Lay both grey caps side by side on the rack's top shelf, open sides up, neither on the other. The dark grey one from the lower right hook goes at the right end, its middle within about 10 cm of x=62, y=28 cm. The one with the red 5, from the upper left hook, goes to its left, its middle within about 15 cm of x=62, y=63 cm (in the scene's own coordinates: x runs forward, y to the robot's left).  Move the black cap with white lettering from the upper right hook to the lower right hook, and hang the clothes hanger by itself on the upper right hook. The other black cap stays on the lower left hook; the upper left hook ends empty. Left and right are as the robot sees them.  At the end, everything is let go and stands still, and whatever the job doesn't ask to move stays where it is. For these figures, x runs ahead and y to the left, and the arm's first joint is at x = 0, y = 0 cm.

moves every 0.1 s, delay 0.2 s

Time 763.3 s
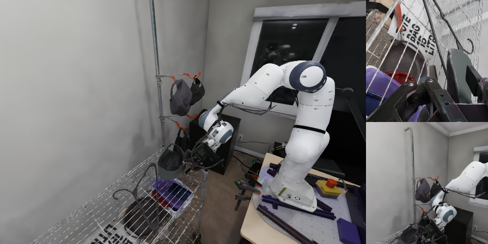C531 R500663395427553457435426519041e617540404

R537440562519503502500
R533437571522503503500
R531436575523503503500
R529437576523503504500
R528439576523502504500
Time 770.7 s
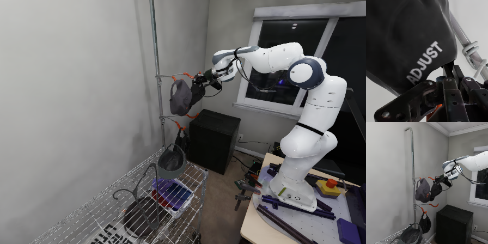C531 R517583536421545541440451437006e629538415

R502492500499490504494
R502490501500490504494
R501489502500491504494
R499491501500493504494
R497493500501495503494
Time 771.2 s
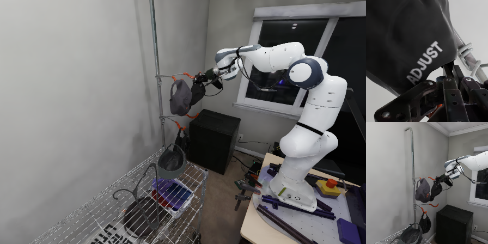C531 R518582536417544533446449433006e629538415

R496494500501496503494
R495495499501497503494
R495495499501497503494
R497496500501498502494
R498497500
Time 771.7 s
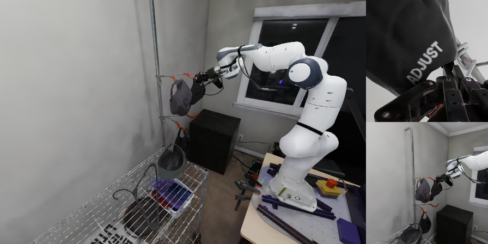C531 R518581536415543531449448432006e630539416

R499498500
hold
hold
hold
hold
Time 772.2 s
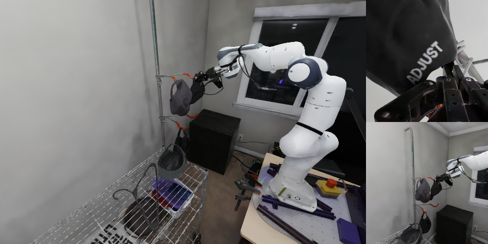C531 R518580536414541530451448431006e630539416

hold
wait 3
R503498500497500500494
R506495500494501501494
R509490499493499501494
R511486498493497501494
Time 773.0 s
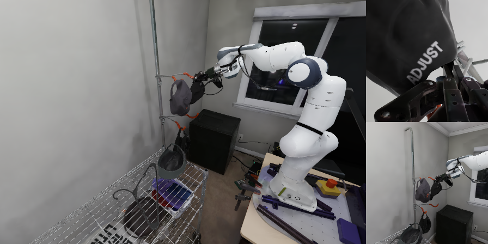C531 R518580536414541529451446431006e630539417

R513483497495497500494
R514482497496497499494
R516482496497498498494
R516481495498499498494
R519480493498500498494
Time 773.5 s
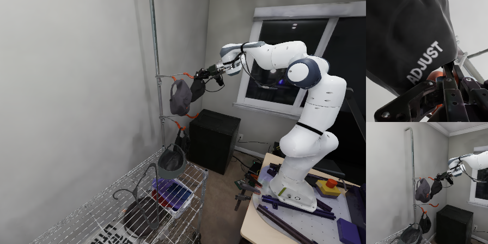C531 R520575537412540525454442432006e631539417

R521478491498500498494
R523478489498500497494
R524478488498500497494
R534485487498500497494
R544491486498500497494
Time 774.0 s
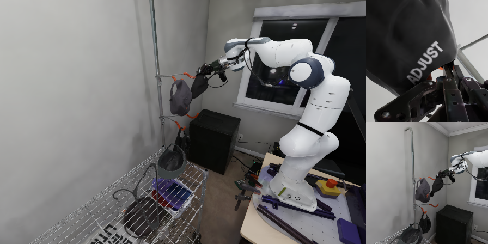C531 R525565536411539524456441432006e633537413

R555503485498500496494
R562512483498501497494
R555532486498499497494
R546550489499498498494
R530573496499496498494
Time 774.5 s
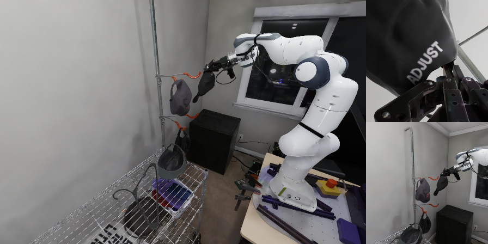C531 R539562535412540523455441432006e636535408

R519590503499495498494
R510599508499494498494
R506602513499494499494
R502600515499495500494
R499598517499495500494
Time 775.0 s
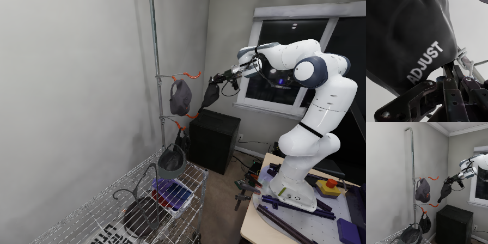C531 R548589536411542519458442430006e637536411

R494589515500496500494
R489580514
R482570514
R475564513501499500494
R467561511e481529538
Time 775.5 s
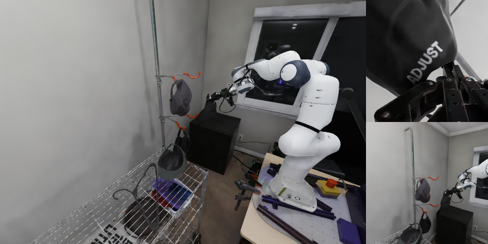C531 R547626540410542512462441429006e635545430

R463561510e478532537
R462560510
R464559510
R472547510
R480536510
